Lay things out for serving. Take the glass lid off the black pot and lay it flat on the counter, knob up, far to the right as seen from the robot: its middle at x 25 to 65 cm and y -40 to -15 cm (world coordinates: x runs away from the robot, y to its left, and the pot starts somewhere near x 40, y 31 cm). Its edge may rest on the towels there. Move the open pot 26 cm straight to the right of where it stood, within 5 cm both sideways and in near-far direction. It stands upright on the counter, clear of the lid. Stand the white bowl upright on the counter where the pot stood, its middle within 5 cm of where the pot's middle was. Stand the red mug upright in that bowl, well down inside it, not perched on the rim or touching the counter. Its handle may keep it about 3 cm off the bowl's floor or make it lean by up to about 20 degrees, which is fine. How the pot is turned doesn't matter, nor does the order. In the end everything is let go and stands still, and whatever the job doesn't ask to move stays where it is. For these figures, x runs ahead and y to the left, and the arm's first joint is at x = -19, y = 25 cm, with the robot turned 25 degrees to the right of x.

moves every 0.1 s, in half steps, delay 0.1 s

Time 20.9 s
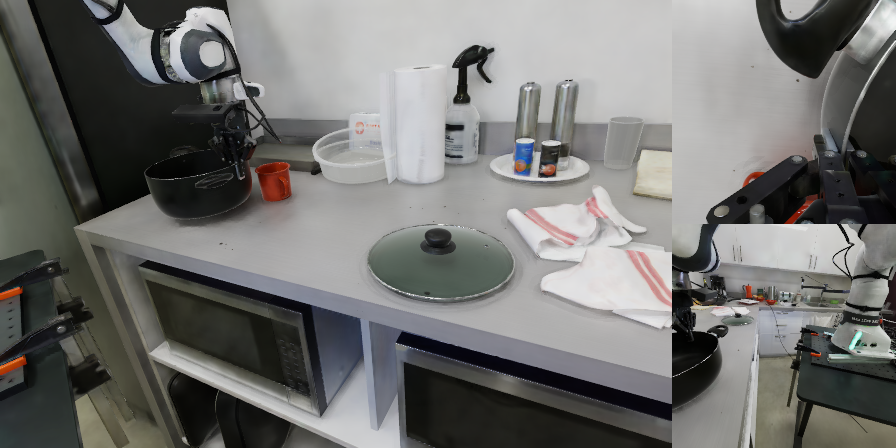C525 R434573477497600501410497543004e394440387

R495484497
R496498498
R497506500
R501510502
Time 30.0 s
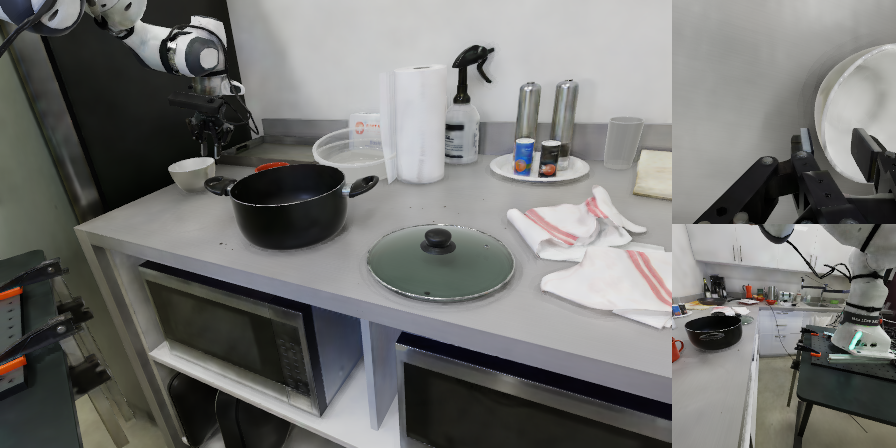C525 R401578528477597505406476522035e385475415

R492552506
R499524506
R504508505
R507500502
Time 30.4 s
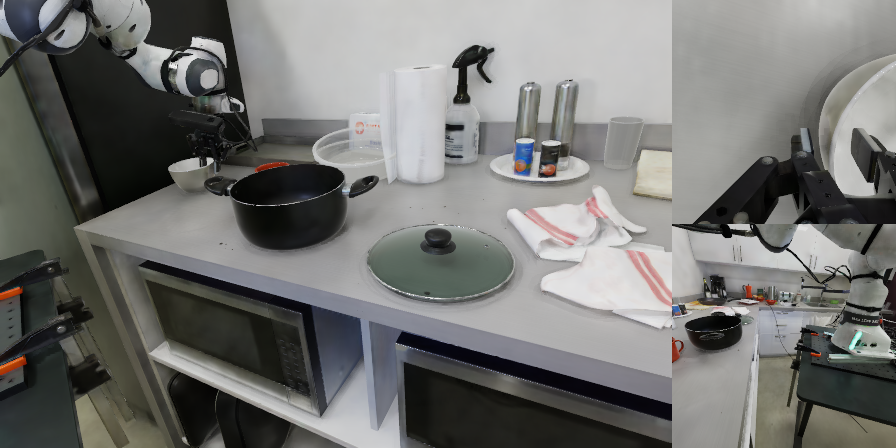C525 R399584529476597505406476523035e384479416

R507498502
R504500499
hold
R503502497499498498465
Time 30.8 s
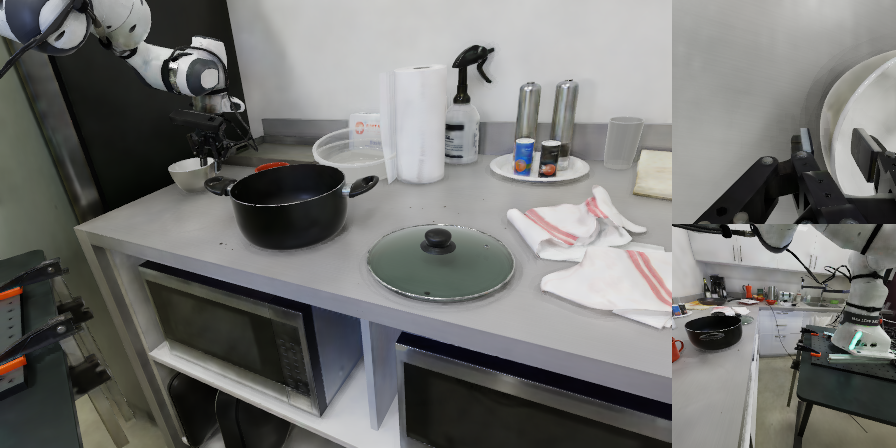C525 R400584529476597505406476523035e384480416

R503502497499498498465
R503502497499500498468
R502502499499500498478
R500500500499500498489
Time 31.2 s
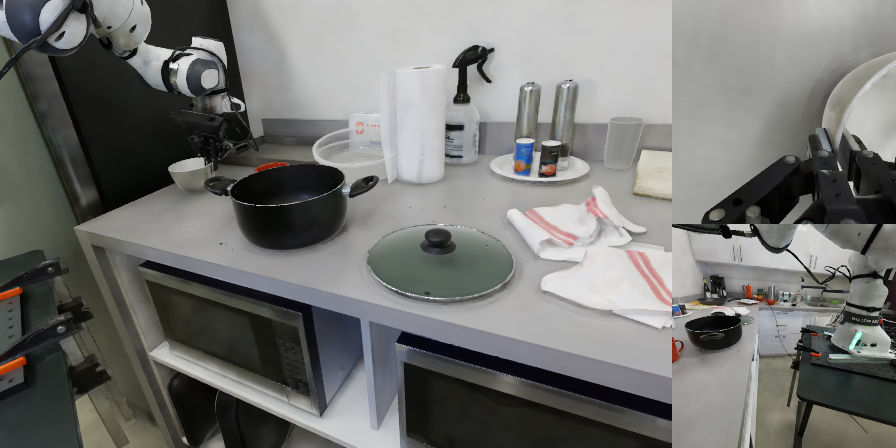C525 R400584529477597505405477522006e384480416

R500500500500500500494
R499500498500502500494
R499500498500502500494
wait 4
R499488498
R499478498
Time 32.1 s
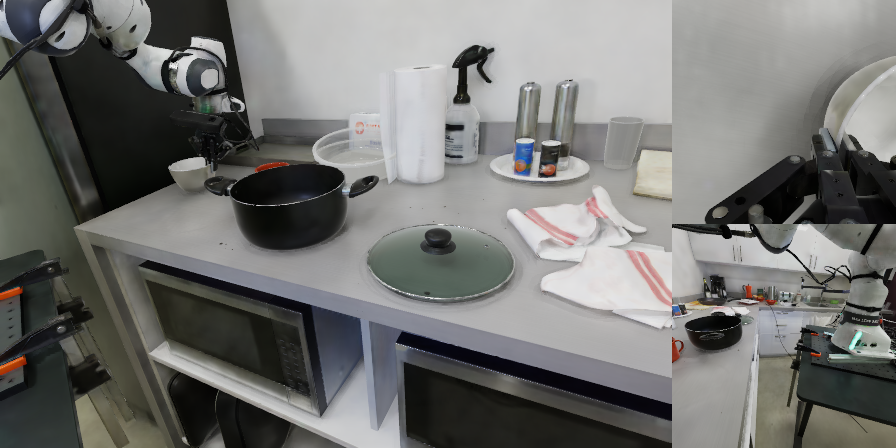C525 R400584529478597505405477522006e384480416

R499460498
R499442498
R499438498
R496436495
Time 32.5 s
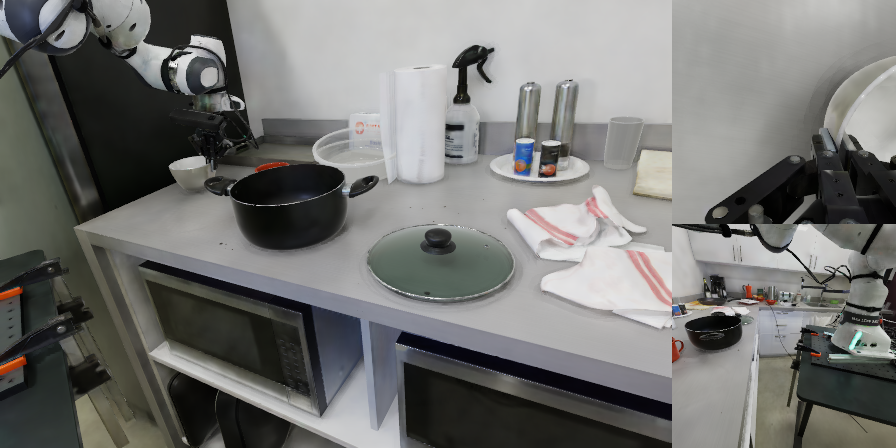C525 R401582530478597506405478522006e384479416

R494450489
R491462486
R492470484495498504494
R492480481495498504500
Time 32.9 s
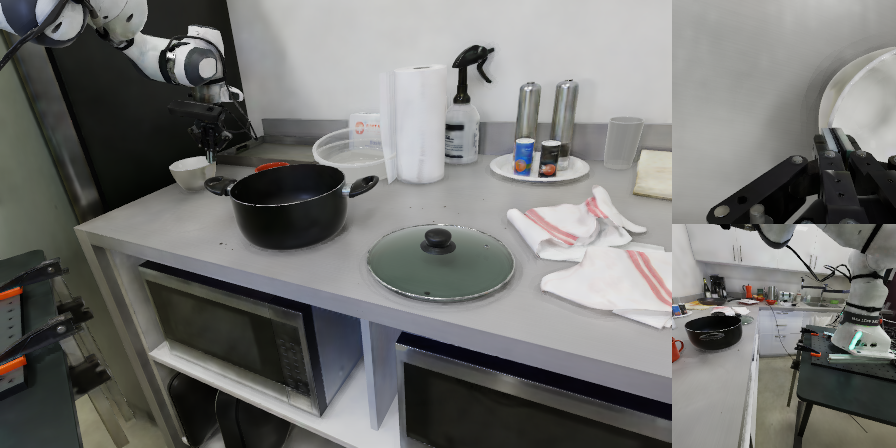C525 R401577532479597507405478522000e384476416

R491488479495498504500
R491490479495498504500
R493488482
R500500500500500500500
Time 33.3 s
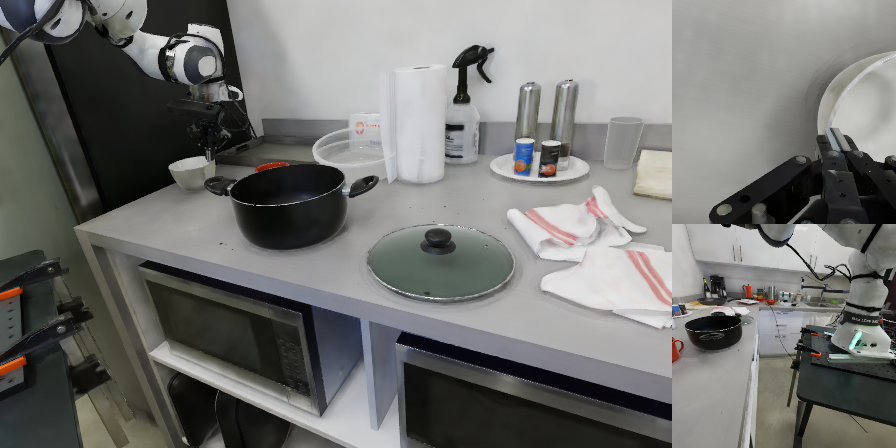C525 R400577530478597506405477522000e384475415

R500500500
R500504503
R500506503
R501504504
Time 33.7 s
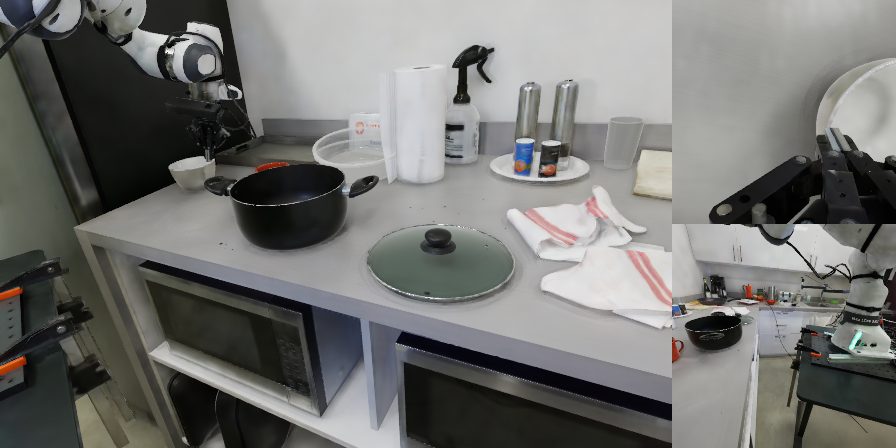C525 R400576529478597505405478522000e385474415

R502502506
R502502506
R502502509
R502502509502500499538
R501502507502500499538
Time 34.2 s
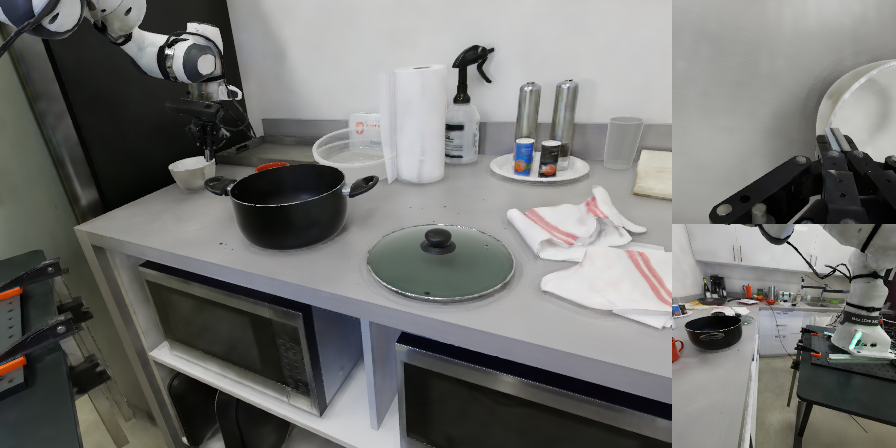C525 R400576529478597505405478522001e385474415

R502502506500500500536
R502500506500500500526
R500510510501510502517
R499520514500520503507
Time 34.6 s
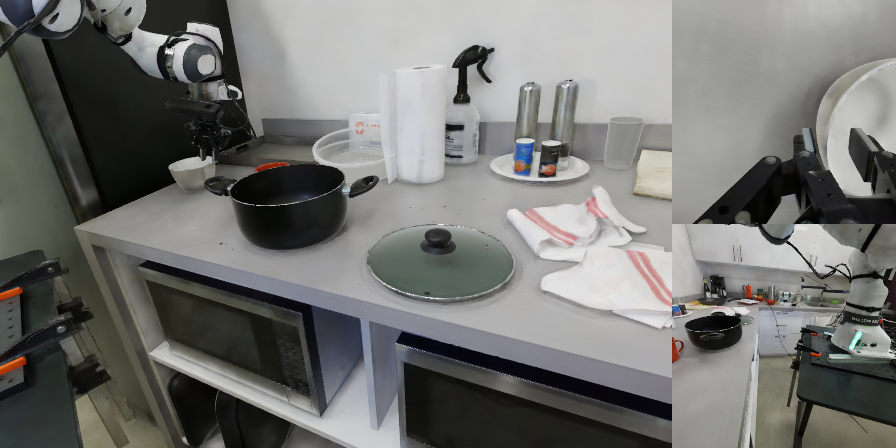C525 R400576529478597506405477522035e385474415

R494536515498520501500
R489552515500512500500
R489552515500506500500
R490546513
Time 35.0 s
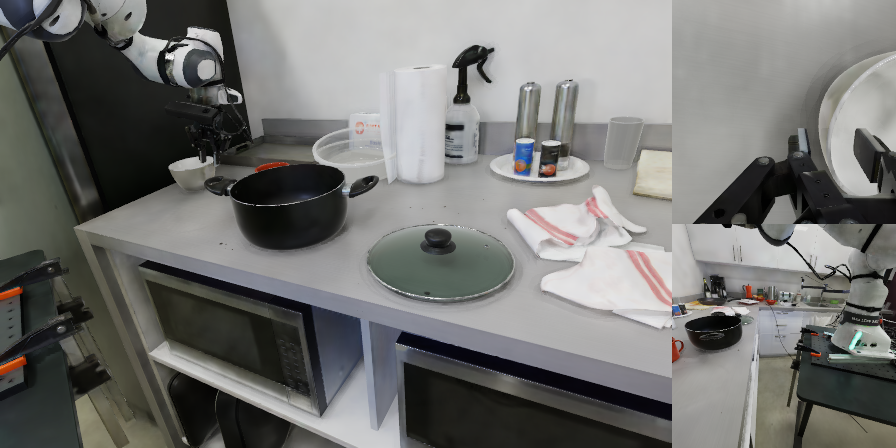C525 R400580530478597507407477529038e384475415

R497530513
R502518514
R503510513
R503508513
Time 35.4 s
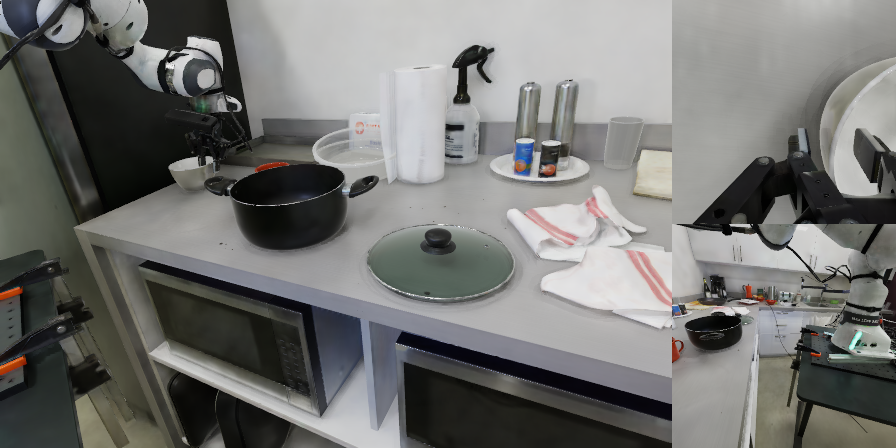C525 R399584530478597507407477530038e384478416

R502508512500502500493
R500510510500502500493
R501510507500502500462
R500508503500502500468
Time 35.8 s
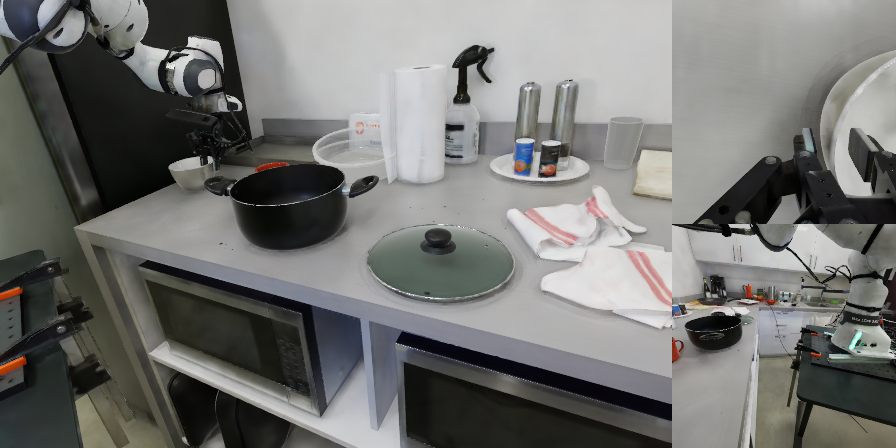C525 R399584531478597507407477530029e383479417

R501504502500500500471
R502500499500500500481
R502498499500500500492
R499496498500500500495
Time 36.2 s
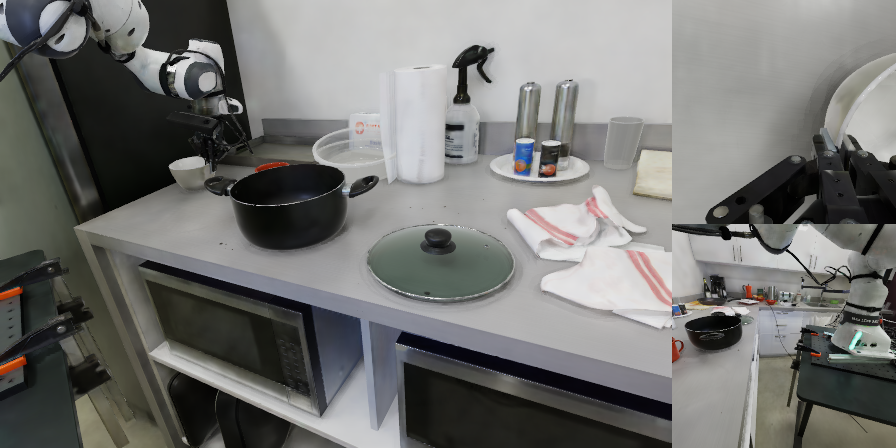C525 R399585532478597507408477531005e383481417

R499496498500500500495
R499496498500500500495
R499496498
R499496498
R499496498
R499496498
R499484498
R499474498
R499456498
R500440497
R498440494
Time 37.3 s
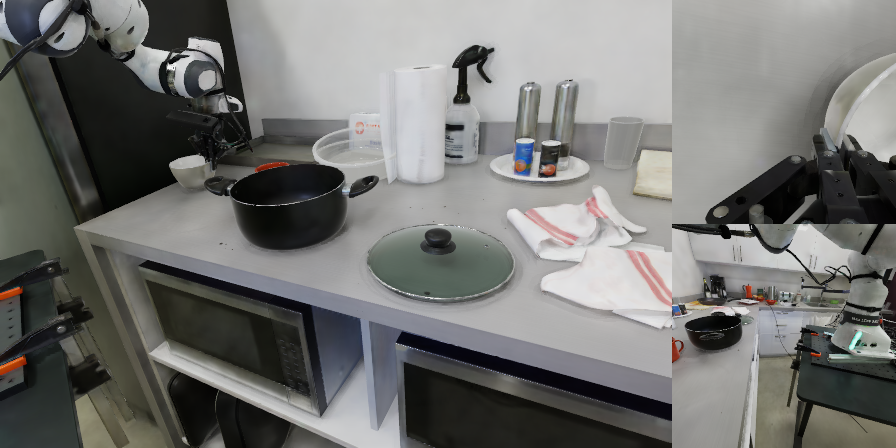C525 R399584532479597508408477531005e383480417

R494448489
R490464485
R489476483495498504495
R490484482495498504495
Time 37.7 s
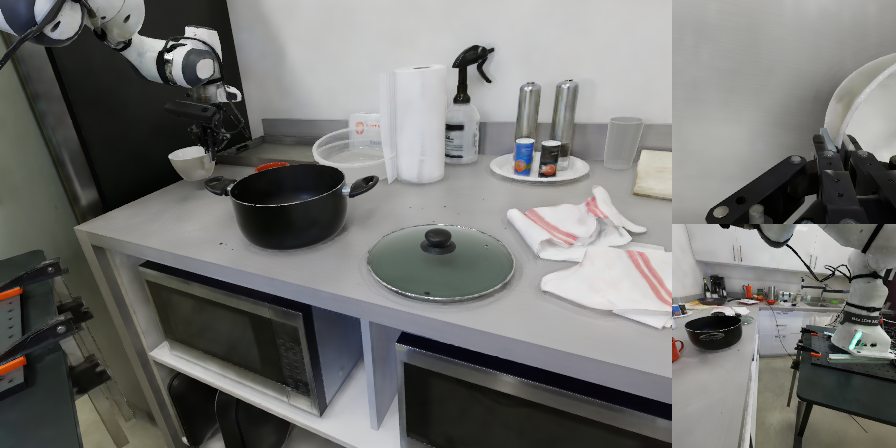C525 R400578534480598509407478531005e383477416

R492488484497498505495
R491486486
R493486485
R493486488
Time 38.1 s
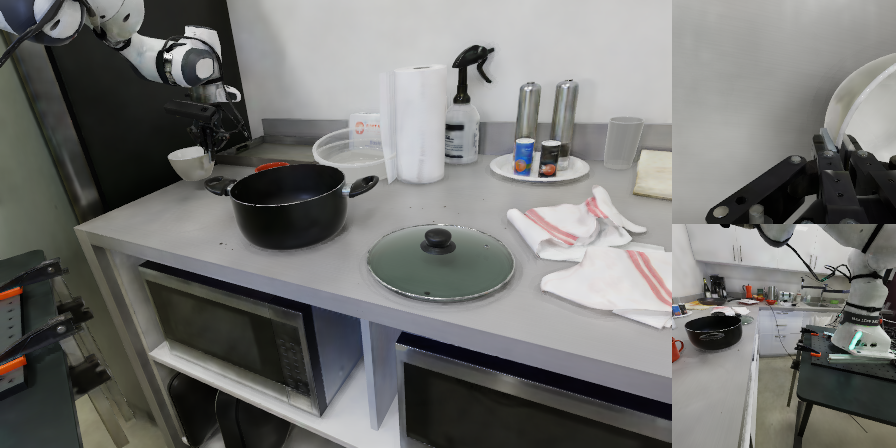C525 R400578533480598508407478531005e383476416

R495488491
R496492495
R497498497
hold
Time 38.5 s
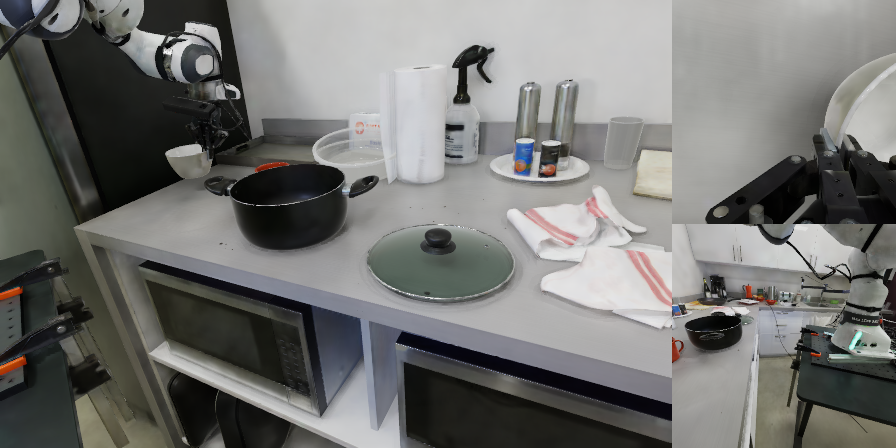C525 R399576532478597507408477531005e384474415

hold
R500502503
R501502504
R504500505
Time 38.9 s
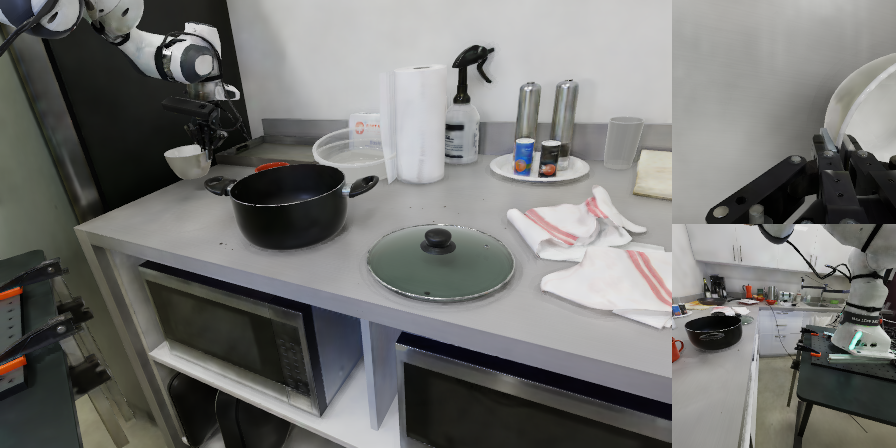C525 R398576531478597507408477531005e384474415

R504500505
R504500505
R502500506
R502500506
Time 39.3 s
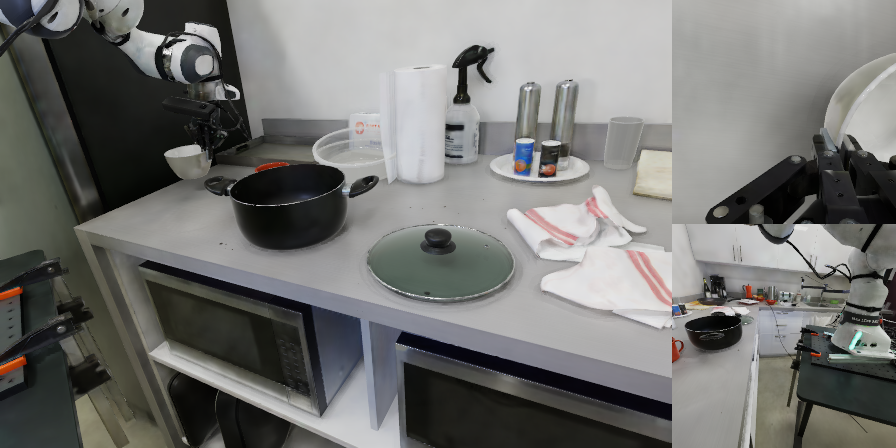C525 R399576531478597507408476530005e384474415

R501500504
R501500504
R501500504
R501500504
R501502504
R500502503
R500504503
R500504503
R505500491
R511496478
R525488448
R536482418
R550476378
